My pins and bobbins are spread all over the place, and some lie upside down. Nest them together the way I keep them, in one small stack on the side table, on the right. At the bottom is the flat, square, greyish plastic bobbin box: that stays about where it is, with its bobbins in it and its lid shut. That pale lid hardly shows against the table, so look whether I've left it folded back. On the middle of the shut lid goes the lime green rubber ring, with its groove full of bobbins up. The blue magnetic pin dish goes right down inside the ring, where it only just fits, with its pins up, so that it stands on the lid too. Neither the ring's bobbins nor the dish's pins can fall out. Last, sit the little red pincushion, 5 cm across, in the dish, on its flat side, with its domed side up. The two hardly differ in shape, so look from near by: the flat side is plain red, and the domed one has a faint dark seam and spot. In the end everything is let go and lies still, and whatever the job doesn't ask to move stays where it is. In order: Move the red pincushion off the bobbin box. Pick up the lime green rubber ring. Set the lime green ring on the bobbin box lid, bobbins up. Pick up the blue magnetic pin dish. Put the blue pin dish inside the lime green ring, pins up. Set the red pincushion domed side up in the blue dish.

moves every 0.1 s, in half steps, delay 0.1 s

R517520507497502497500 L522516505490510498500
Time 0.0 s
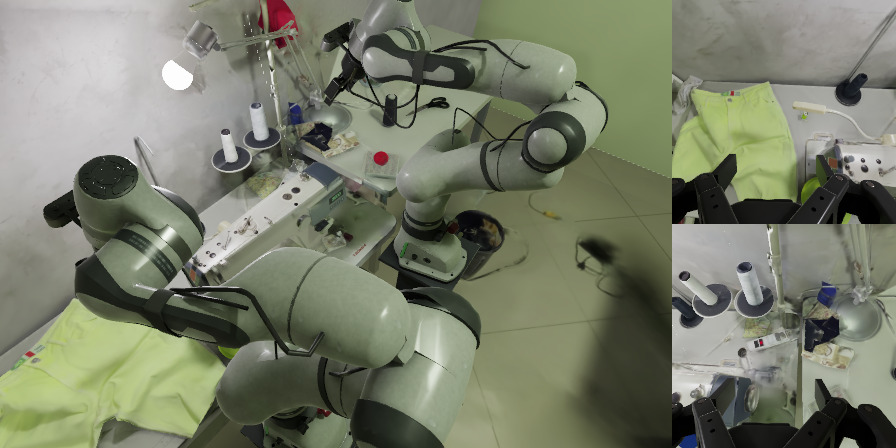C549 R494675520461588527559502580088e607627421 L389673375460587528559501581087e522628300

R531542515493504491500 L544532510483520495500
R541556521492504488500 L559540514479524493500
R538554522491504490500 L556538510478524495500
R539552521491504490500 L556540510476524494500
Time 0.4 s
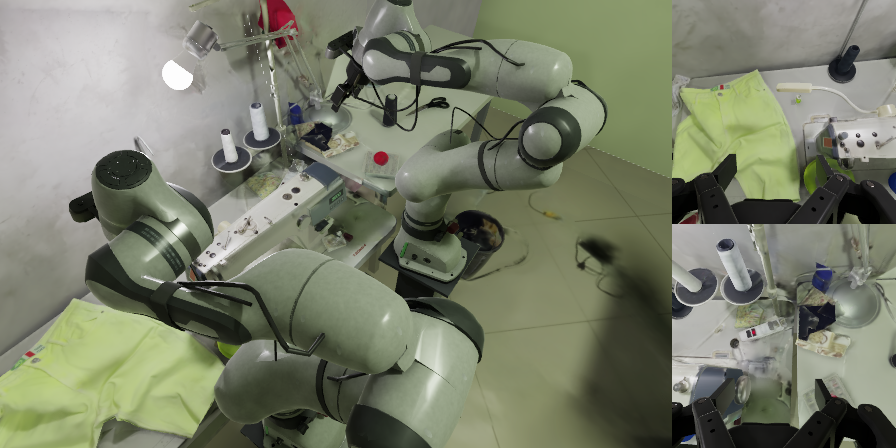C549 R502686523469592522562503578088e604625421 L401682378469593520573510567087e521629297

R541554521492504488500 L557540513476526494500
R540554523492504488500 L557538513476526494474
R540554523491504490500 L556538510476524494474
R540554523493504491480 L556540510476524494477
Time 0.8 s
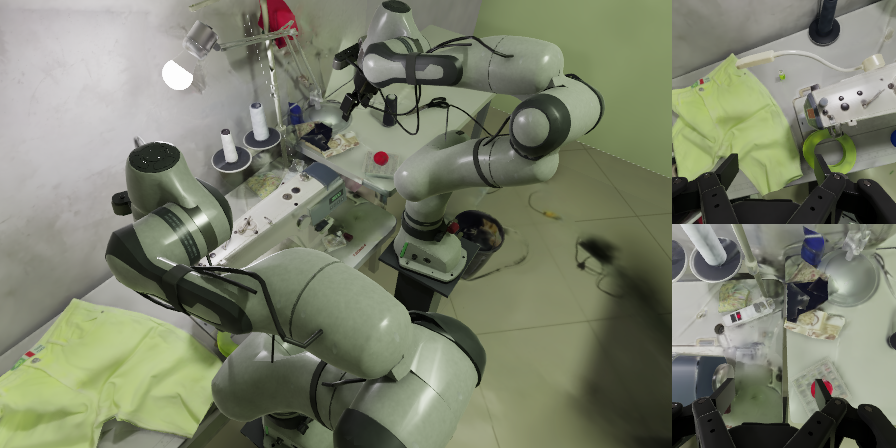C549 R511697527477596517565503576087e599620423 L413690380476597508585517549070e518629293

R539554521494502489480 L554542512476526494487
R539554521494502489483 L556542512476526494500
R540554523491504490492 L556540512476524494500
R540554523491504490500 L556540510476524494500
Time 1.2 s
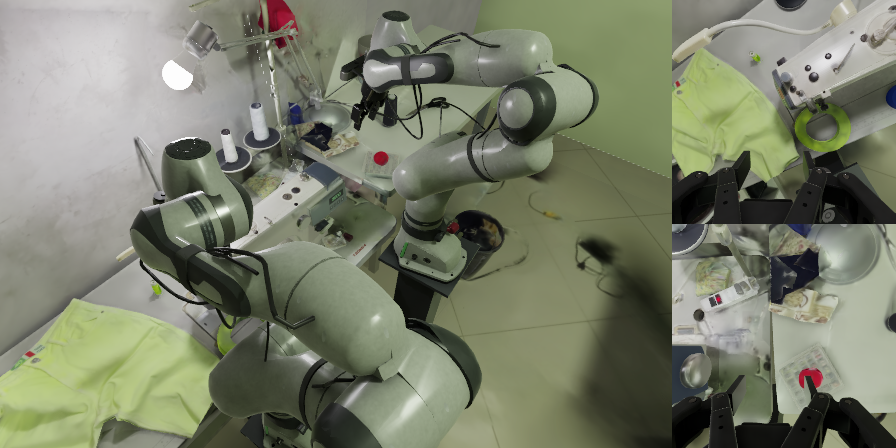C549 R518707531484598512567502574068e594616427 L423697382480598497593520532062e513626292

R540554523491504490500 L556542512477524493500
R538552522494504489500 L556544512477524493500
R540552523494504489500 L554542512479524493500
R538554522493504491500 L553544509478524495500
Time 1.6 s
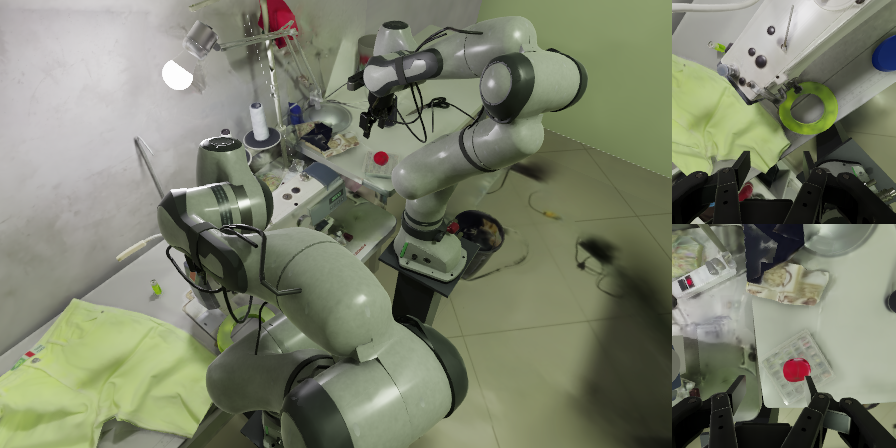C549 R527718535492599507569500572068e587609434 L434706384483597484598519511062e507621293

R540554523491504490500 L553546507478524495500
R540550523493502491500 L552550506478524495500
R536548522493502491500 L550550506479522493500
R521528513496502494500 L546552504479522493500
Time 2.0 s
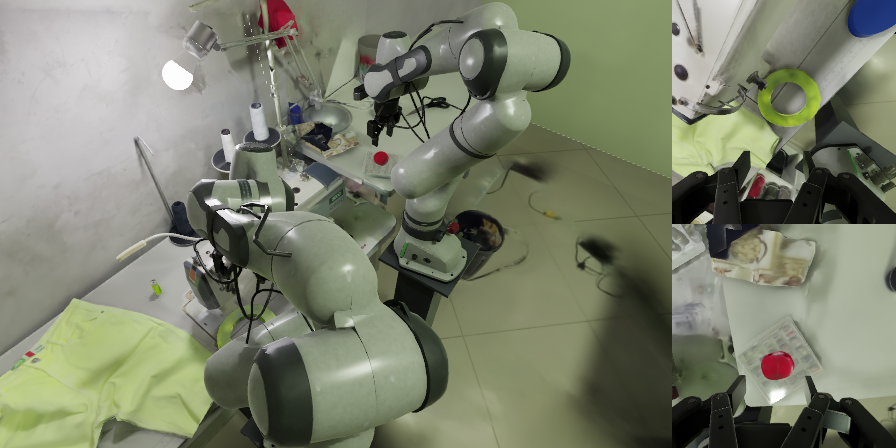C549 R535729538499600501571500570068e580605443 L445716385482594472598515490062e500614298

R506508507 L547554502481522494500
R497494503 L543554501483520495500
L542556498483520495500
L534562497483520495500
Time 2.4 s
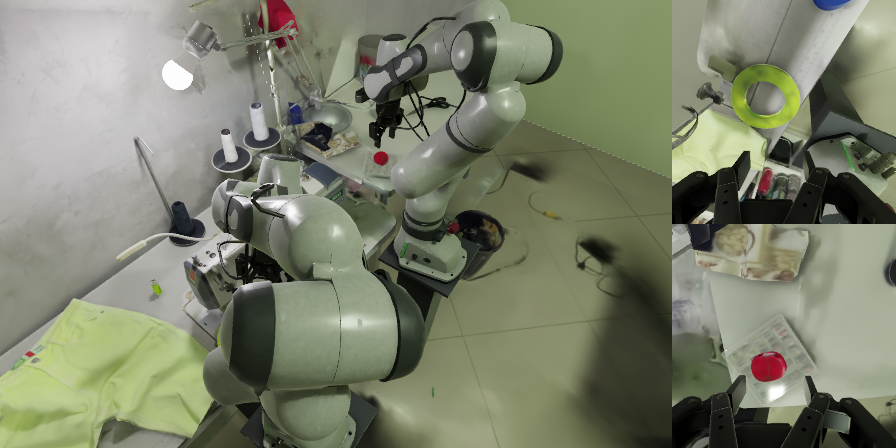C549 R536730539500600500571499570068e578604446 L455729384481590460595508471062e492607310

L529566497483518495500
L513538499490510498500
L500532500494506500500
L492532499494508500500
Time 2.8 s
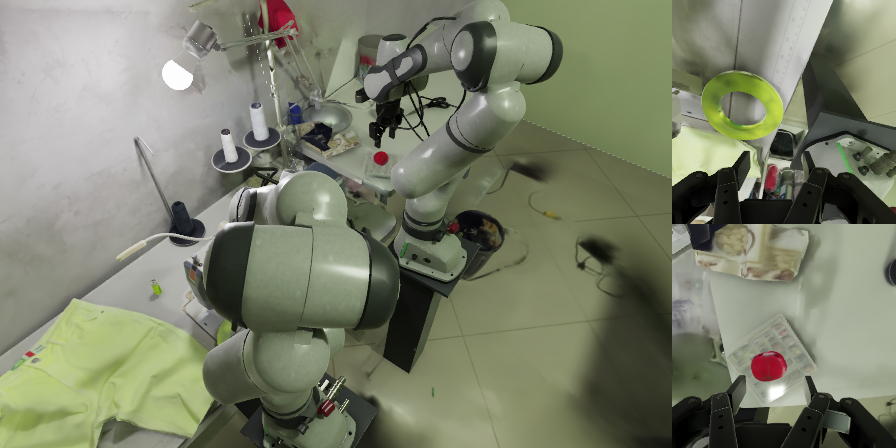C549 R536730539500600500571500570068e578604446 L457737384479587456593504464062e487603322

L495544496492508499500
L497532501496506500500
Re511502500 L493516501
Re511502500 L492514499497504501500
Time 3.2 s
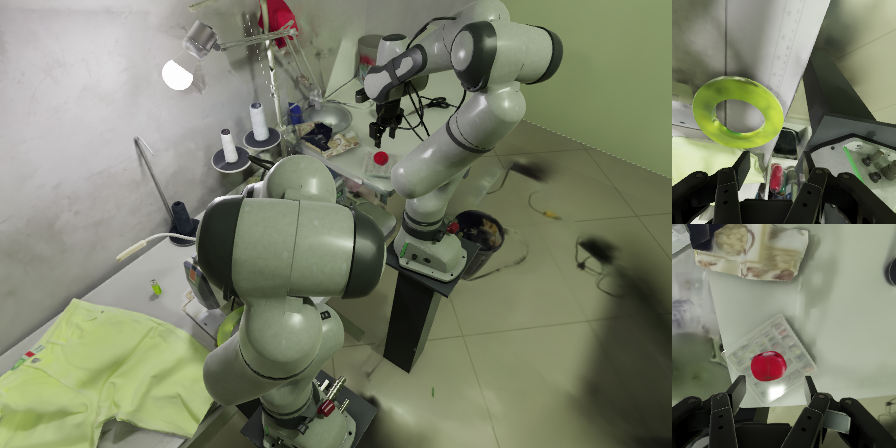C549 R536730539500600500571499570068e578604446 L457743383478586453591502460062e484602329

L490520498
L491520501
L493514501498502499500
L494512500
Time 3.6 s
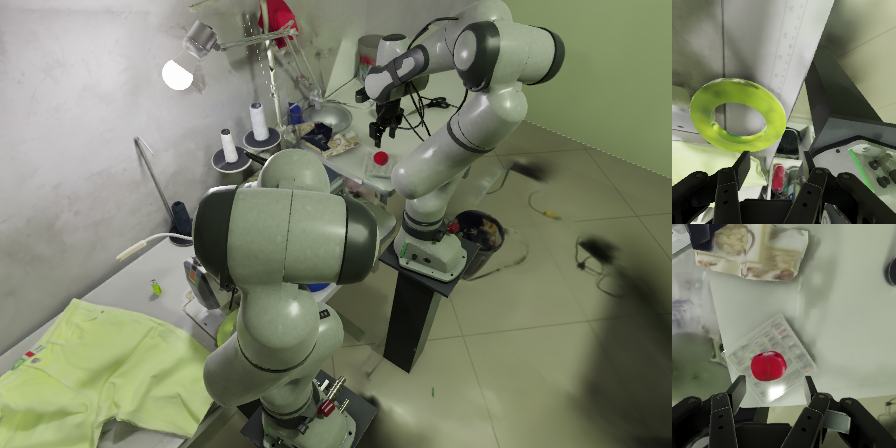C549 R536730539500600500571499570068e579604446 L455747382477585452591500458062e482601334

L494514500
L493512501500502500500
L496506500
hold
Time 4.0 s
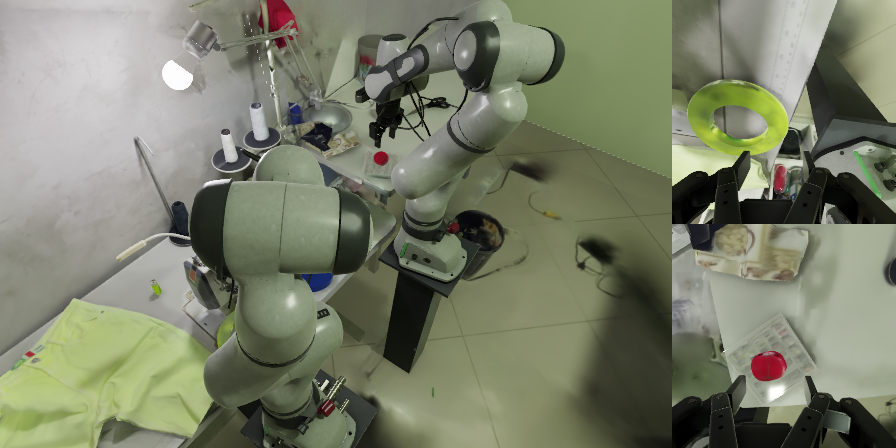C549 R536730539500600500571499570068e579604446 L454749382477585452590500457062e481601336

hold
hold
hold
L499520497
L498540495
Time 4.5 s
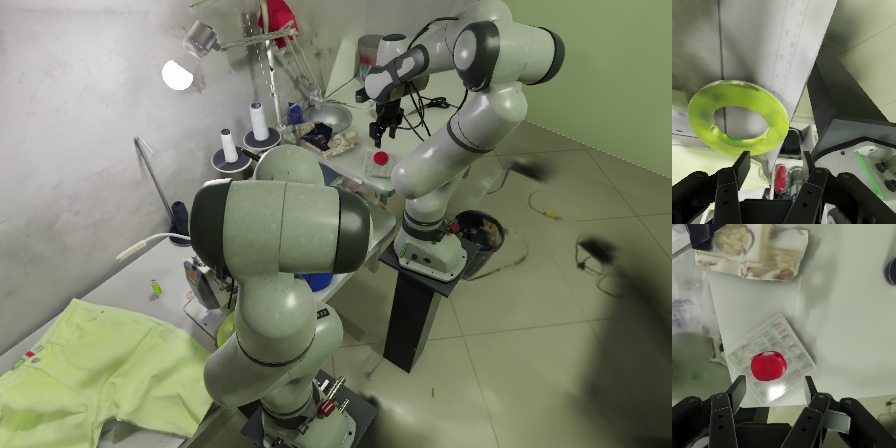C549 R536730539500600500571499570068e579604447 L454751382477585452590500457062e479602340

R494520489 L495556491
R490538478 L492552492
R491534481 L495528496
R495528491 L496522494
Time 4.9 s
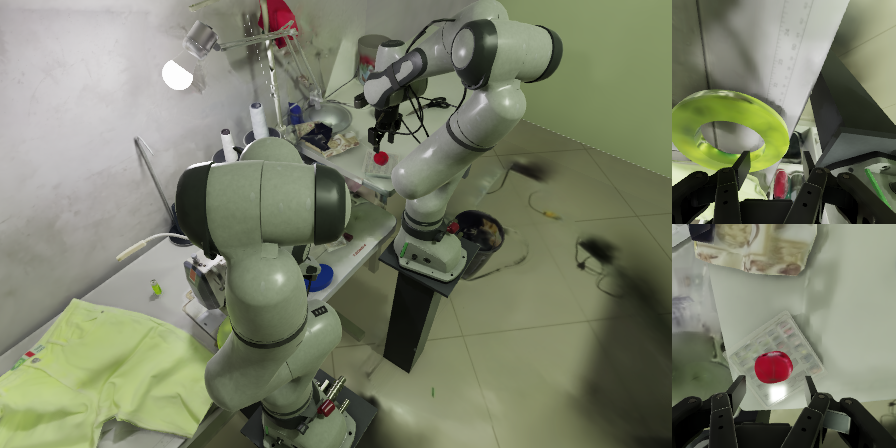C549 R534736536500600500571500570068e578603448 L453760380478585452590500457062e473602347

R499524497 L495520491
R498534495 L494526489
R497524497 L496518494
R498514499 L494510498
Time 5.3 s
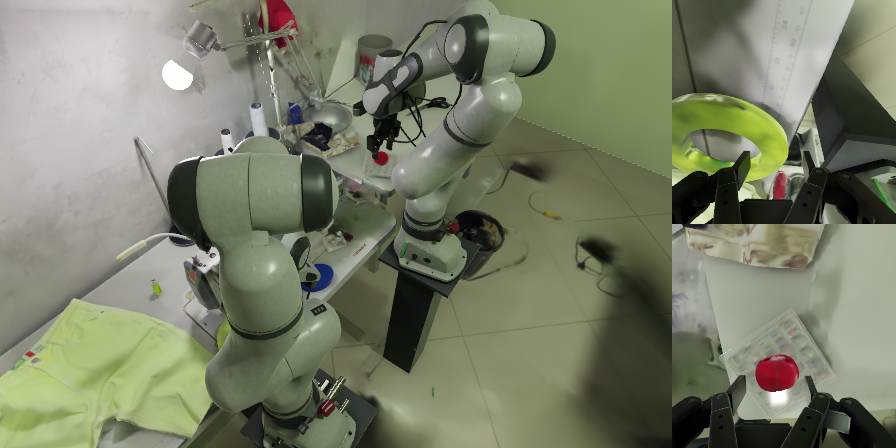C549 R534741535500600500571500570068e575602452 L452763379477585452590500457062e470603351

R500512500 L495508496
R501518498 L497512492
R500518500 L497514492
R500514500 L496512494
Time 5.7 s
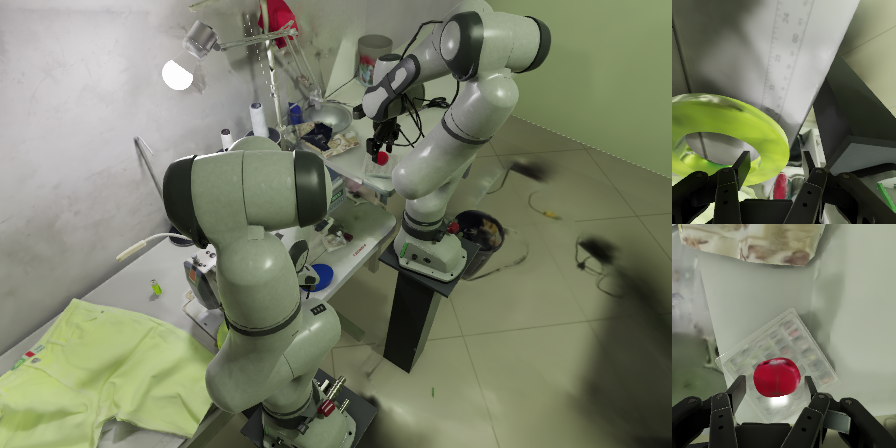C549 R534743535501600500571500570068e573602454 L452765378477585452590500457062e468603354

R498514499 L496512494
R498510499 L495508496
R498506499 L498504499
hold
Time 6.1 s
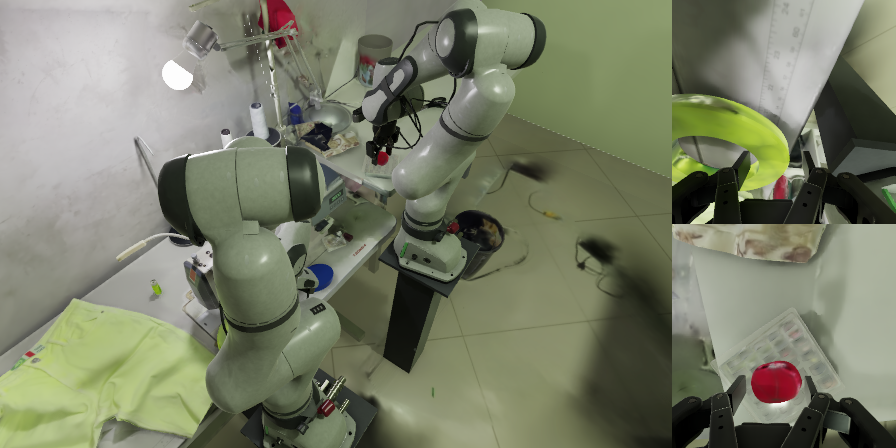C549 R534745535501600500571499570068e572602456 L451767377477585452590500457062e466604355

R500500500502500501460 L500500500500500500460
R500500500502500501460 L500500500500500500460
R501500498502500501460 L500500500500500500460
R501498498500500500460 L500500500500500500460
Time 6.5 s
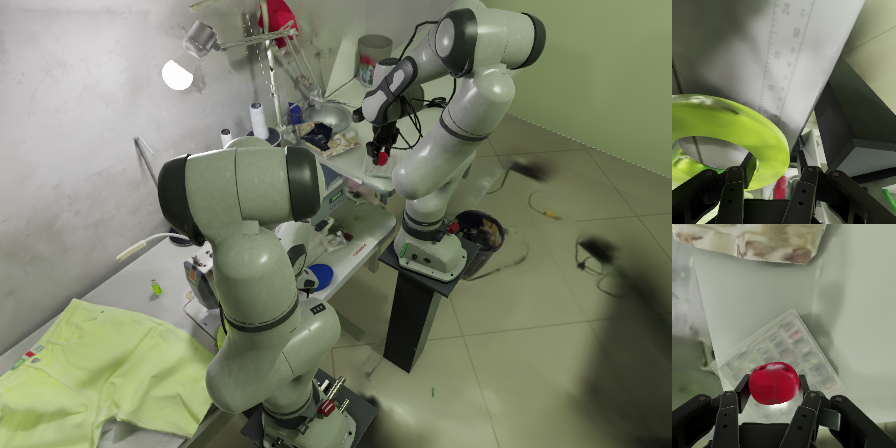C549 R534745535500600501571499570048e572602456 L451767377477585452590500457037e466604355

R501500498500500500460 L500500500500500500460
R500500500500500500460 L501500498498500499466
R500500500500500500460 L501500498498500499466
L501500498500500500466
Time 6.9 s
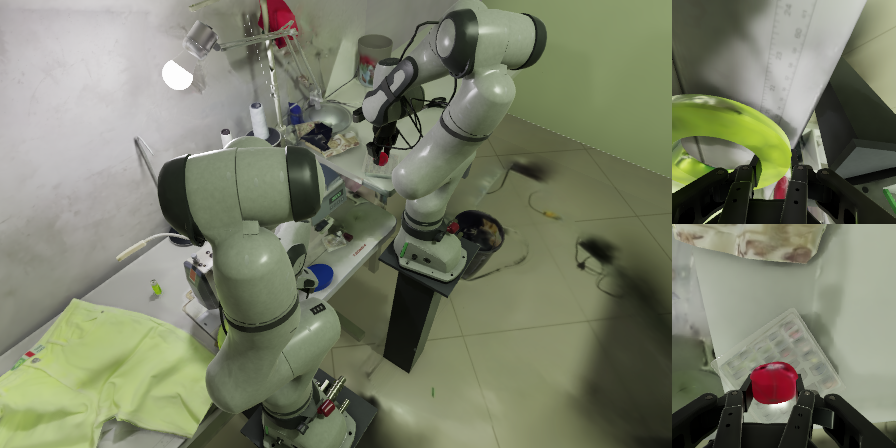C549 R534745535500600501571499570048e572602456 L451767377477585452590500457033e466604355

hold
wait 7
R509480510 L514478504
R519462521 L527458509
R534466538 L542444524505500498490
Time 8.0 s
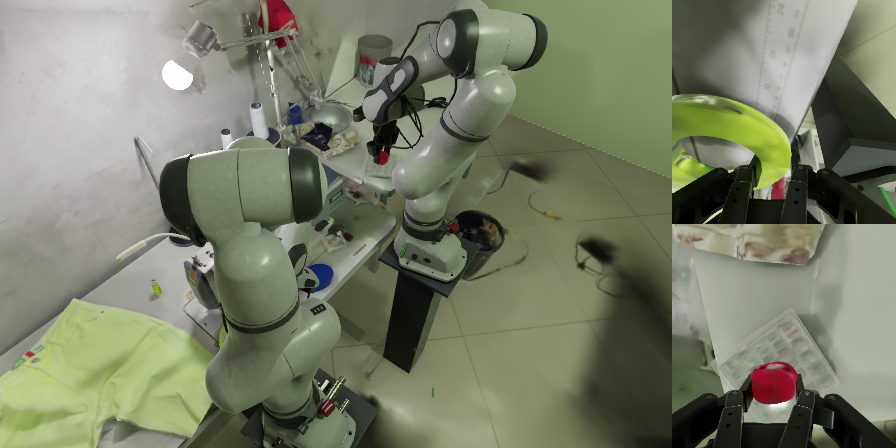C549 R535742537500600501572499570048e573602456 L454764377478585452591499458033e470603351

R542486544 L549450527506500496490
R545504549 L555462525508498492490
R543502553 L552464526508498492490
R541500552 L553460533510500491490
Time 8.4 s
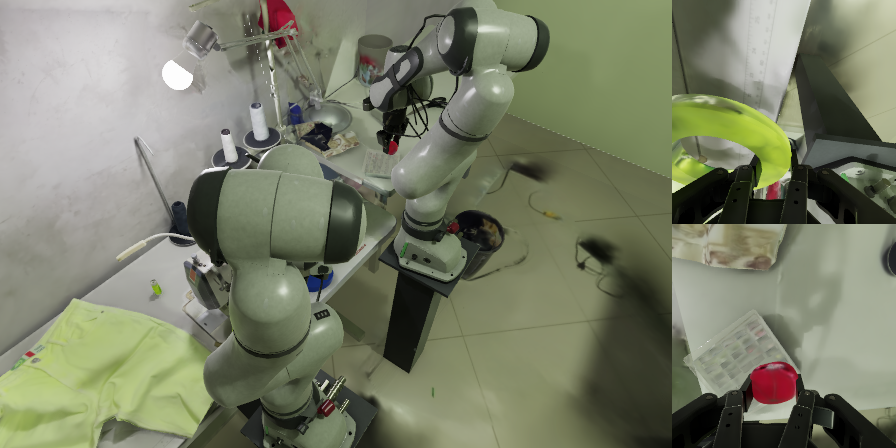C549 R546740548500600501572499570048e572602459 L466755383483589458591497458033e481602336

R542502550 L552458532508500490490
R539502551 L551460534508498490490
R539500551 L550460536509498489490
R538508550 L549460538511498489490
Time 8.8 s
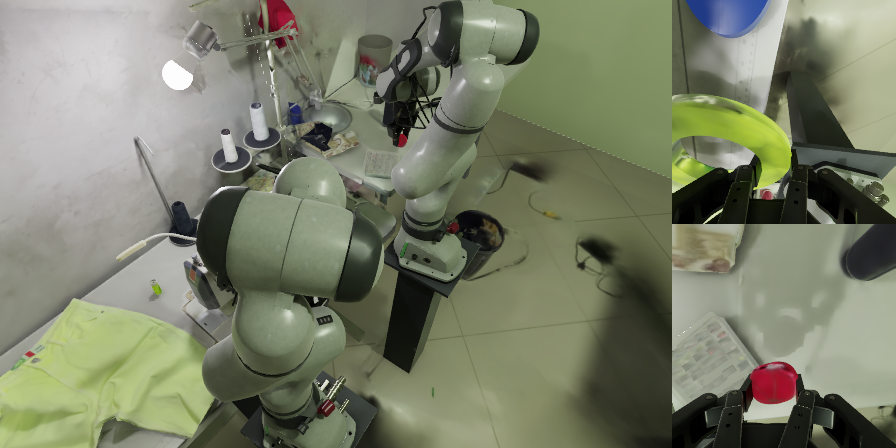C549 R554740557501600501572499570048e568602465 L475748389490592463591494459033e485602327

R537516546 L547458539513498490490
R523536533 L544456540514500488490
R512550522 L543456542512500488490
R501550509 L540454538512498488490
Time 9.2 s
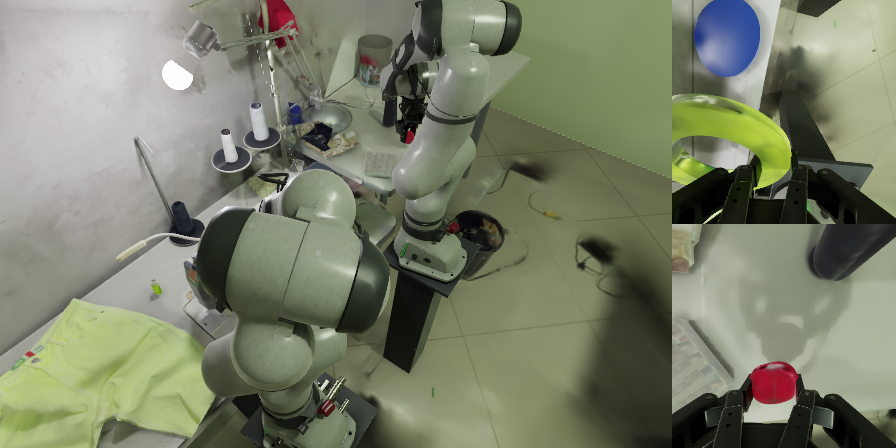C549 R560748563501600500572499570048e561603475 L486740398499596473591490459033e486603319

R500538506 L540452540512498488490
R497514503 L535450541514498486490
R498504504 L535448541514498486490
R499500502500500500517 L532448542514498486490
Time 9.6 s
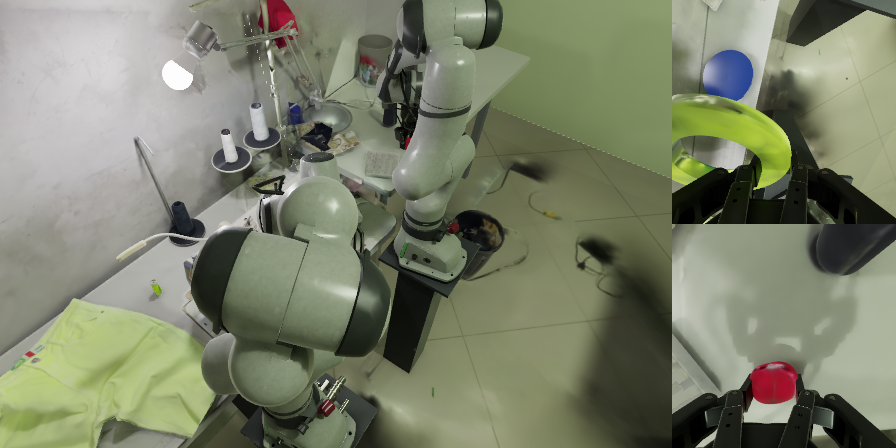C549 R560751564500600501571499570048e556604480 L493731405508598482590485460033e485604314

R499500502500500500517 L531446541514498486490
R499500502500500500517 L527444539514498486490
R499500502500500500511 L527442539514498486490
R499474502 L524442540514498486490
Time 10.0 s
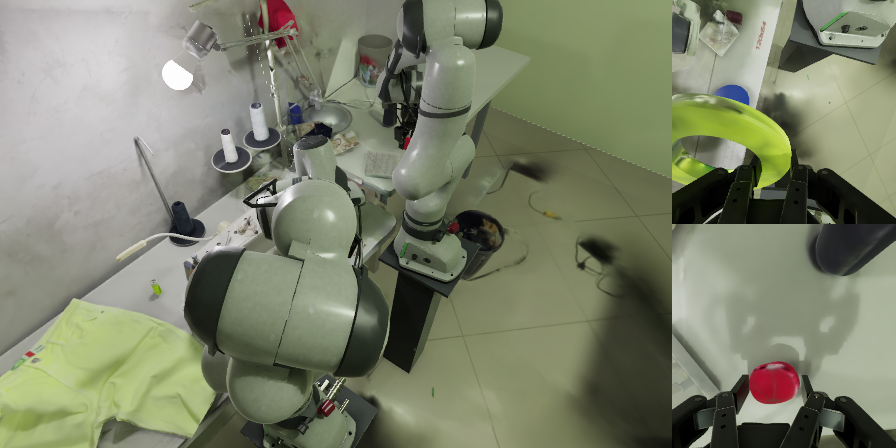C549 R560751564500600501571499570065e558603478 L499721413518598493589481460033e484605309

R498448499 L524442542515500485490
R493426491491502505500 L522444542515500485490
R491428479483504510500 L521442543517498485490
R481440473475504513500 L520444545516498487490
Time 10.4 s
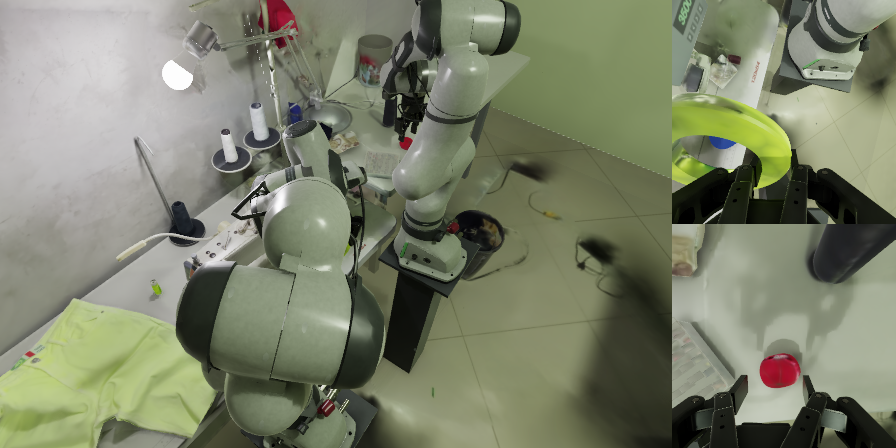C549 R559739562497600495573506569065e564602472 L504710422529596504588475459033e483606306

R470446468475502513500 L518444546517498485490
R464448461474502515500 L516446550515498485490
R469446461474504515500 L513448553517498485490
R469446461474506515500 L512450555517498485490
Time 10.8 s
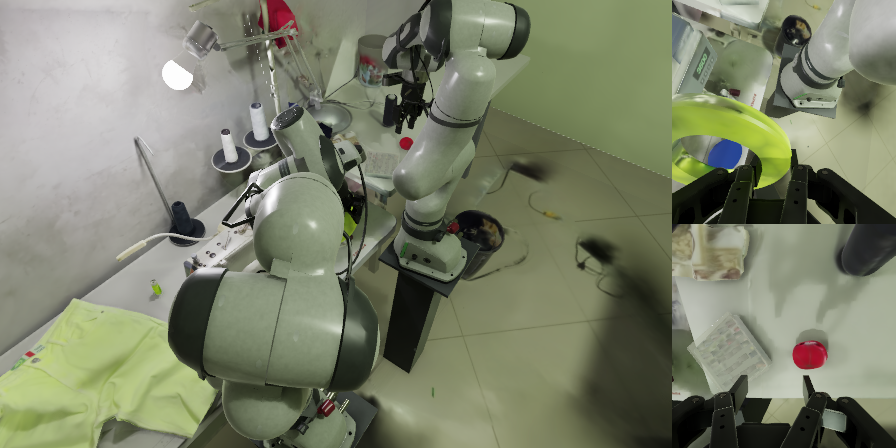C549 R552727554485596475573528563065e567602469 L507698433540590517585470457033e481606306

R469446461474504515500 L508450558518498484490
R467446460474504515500 L506454559518498484490
R469446461474504515500 L502456562517498485490
R470446464475504513500 L503458564517500485490
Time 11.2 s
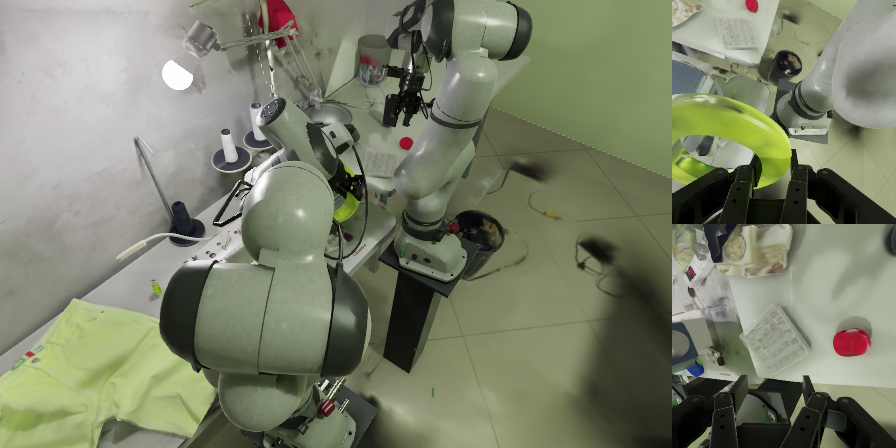C549 R545716545474587458570547554065e567602469 L508690444549582528582466455033e478604310

R470448464475504513500 L503458566517500485490
R470448464475504513500 L502460568518498484490
R470446464474504515500 L505464567518498484490
R470446464474504515500 L509464567518498484490
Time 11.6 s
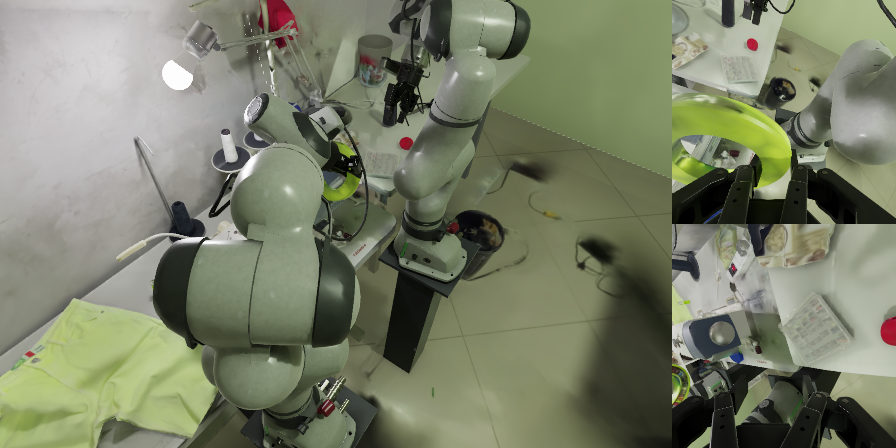C549 R539706538466577446567561543065e566602470 L509684455557573537580462452033e476603316

R469446465472504514500 L513466568517498485490
R470448464473504513500 L517466568517498485490
R470446464475504513500 L522466568517500485490
R470446464475506513500 L523466568518500484490
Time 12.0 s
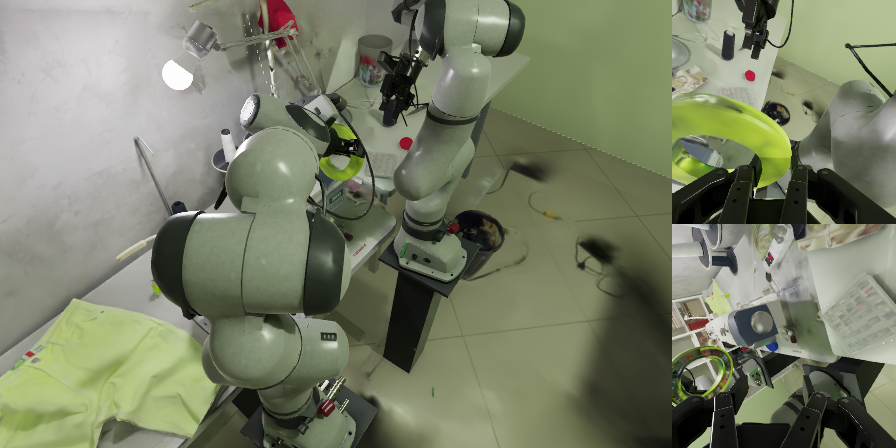C549 R533695530457561434561574529065e565602472 L512678468564562546576459449033e474601325

R470446462474506515500 L526466567518498484490
R470446464474504515500 L528470562519498486490
R470448464475504513500 L532470559518498488490
R470446464475504513500 L520478536509498493490
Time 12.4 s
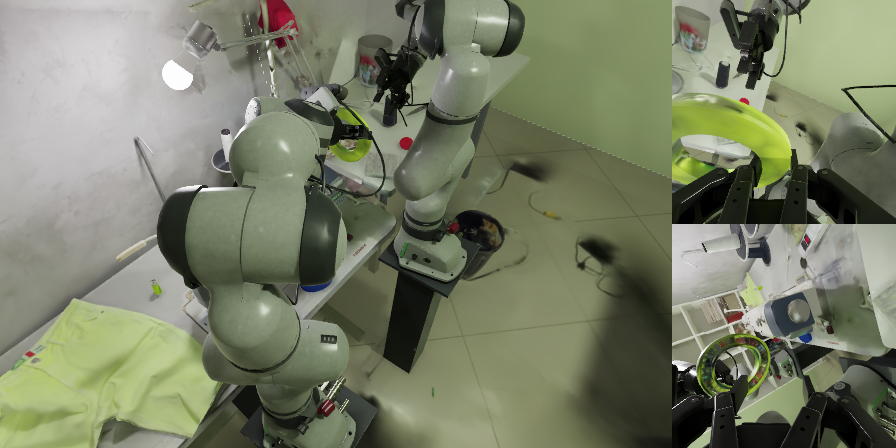C549 R526683521448540425552585510065e565602472 L518673481569549554572457446033e473601333

R470446464475506513500 L506488516
R470446462474506515500 L497490501
R470448462474506515500 L499490502
R483468478485502509500 L499492502
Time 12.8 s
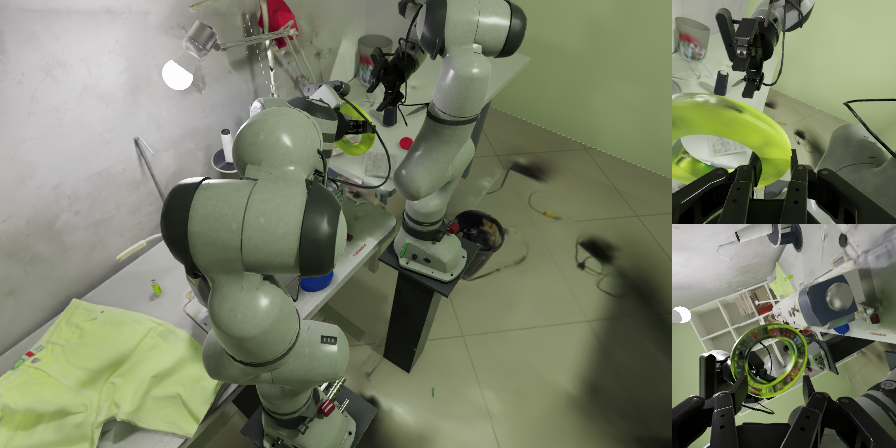C549 R520673514443522421544589493065e566602471 L518672482569548554573457446033e473601335

R484474482489502506500 L502494501
R482468480486502507500 L500496500
R480466474484504508500
R489482485491502505500
